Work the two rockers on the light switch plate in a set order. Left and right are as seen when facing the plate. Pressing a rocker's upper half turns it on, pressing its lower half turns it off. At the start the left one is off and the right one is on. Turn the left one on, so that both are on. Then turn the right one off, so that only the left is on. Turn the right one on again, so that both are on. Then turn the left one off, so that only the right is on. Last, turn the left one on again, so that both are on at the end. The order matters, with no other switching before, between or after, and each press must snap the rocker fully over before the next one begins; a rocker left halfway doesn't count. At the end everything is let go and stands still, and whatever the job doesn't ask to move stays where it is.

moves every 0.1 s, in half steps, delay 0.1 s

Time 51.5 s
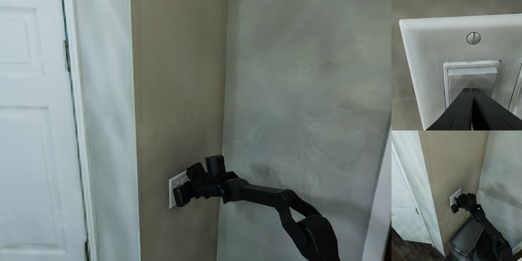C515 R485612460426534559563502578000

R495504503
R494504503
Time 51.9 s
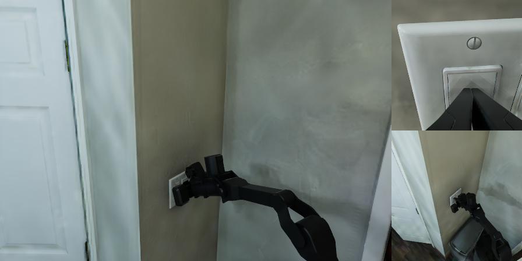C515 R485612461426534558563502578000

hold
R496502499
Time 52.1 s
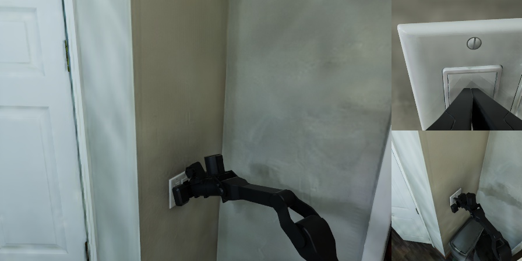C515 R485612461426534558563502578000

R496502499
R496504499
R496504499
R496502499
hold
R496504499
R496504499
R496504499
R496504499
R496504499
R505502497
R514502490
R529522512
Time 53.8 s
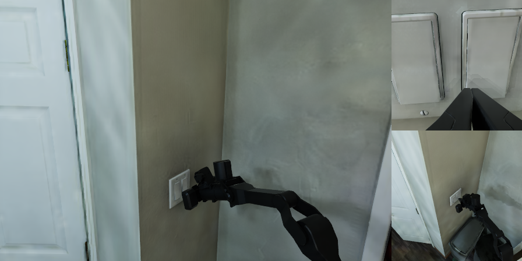C515 R493620468427534559563503577000

R492508517
R489502507
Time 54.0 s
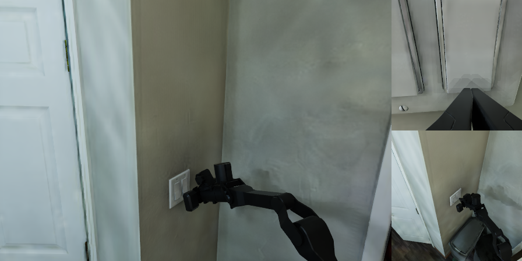C515 R492621470426534559563503577000

R492500503
R494502501
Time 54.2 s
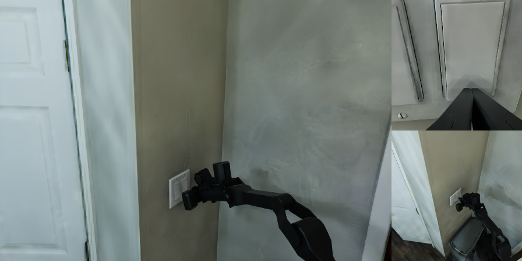C515 R492621470426534559563503578000

R495502503
R503502494
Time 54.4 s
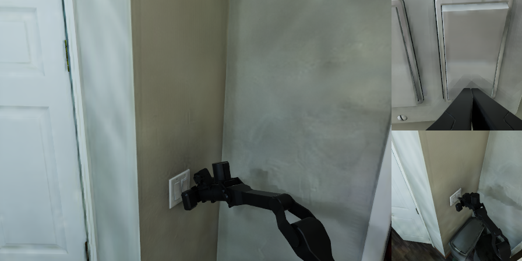C515 R491621470426534558563503578000

R510502487
R514484490
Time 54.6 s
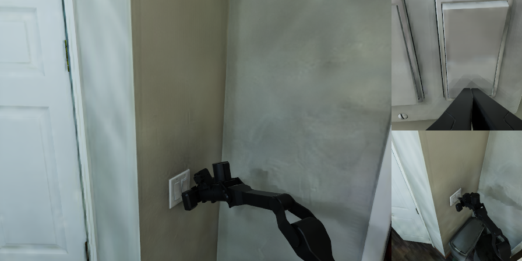C515 R492622469426534559563503578000

R509458491
R501452496
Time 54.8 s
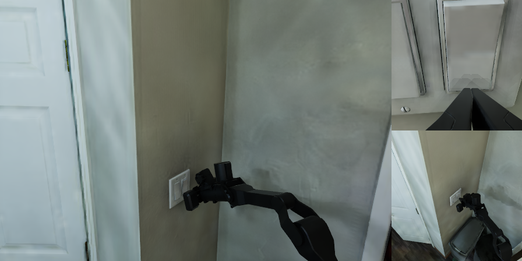C515 R494618469427534559563503577000

R494458501
R489478507
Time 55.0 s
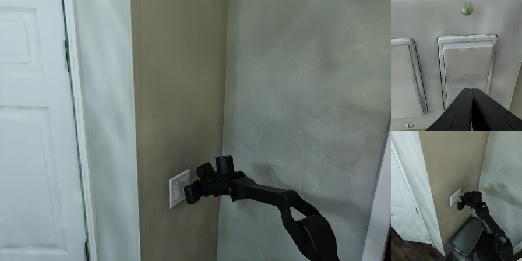C515 R493613469426533559563503578000

R487492508
R489500505
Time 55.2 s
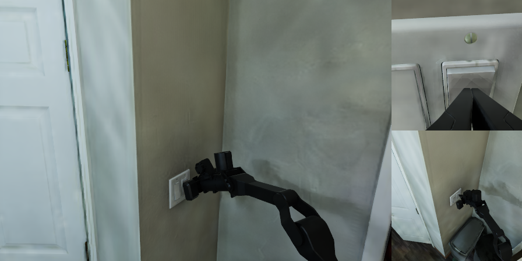C515 R492612470426533559563503578000

R494502503
R494502503
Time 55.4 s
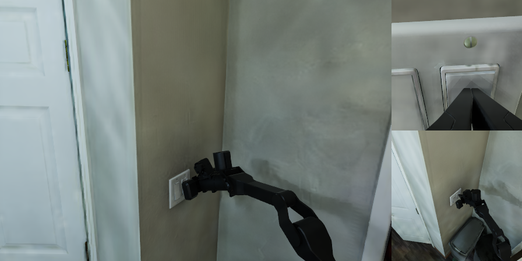C515 R492612470426533559563502578000

R494502501
R505504497
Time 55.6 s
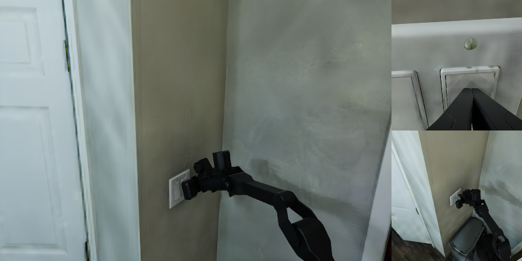C515 R491612470426534558563503578000

R510502489
R498526469
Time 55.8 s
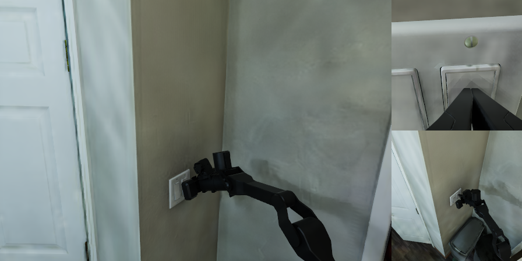C515 R492612470426534559563503578000

R481544449
R467548449
